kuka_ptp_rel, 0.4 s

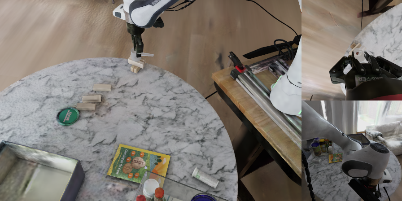R joints -33 32 -13 -103 12 134 -44, 456 -468 92, -2 0 -100, 18 98 0, 45. Camera 801 377 871, -28 -57 -78, -90 43 0

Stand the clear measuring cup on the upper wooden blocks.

PTP_REL {A1 -0.05, A2 -0.18, A3 0.03, A4 -0.26, A5 0.18, A6 0.28, A7 -0.23}
GRIP(71.9)
